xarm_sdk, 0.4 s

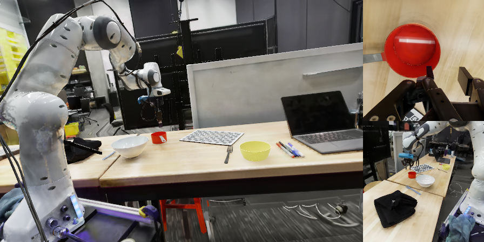R 674 -25 85, -1 -1 -100, 86 50 -2, 40. Camera -378 -590 367, 90 37 -23, 35 -93 -12
arm.set_servo_cartesian([673.8, -24.8, 85.3, -179.0, 0.1, 120.2])
arm.set_gripper_position(380)

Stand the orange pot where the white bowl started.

arm.set_servo_cartesian([657.6, -9.3, 92.6, -177.1, -0.1, 120.2])
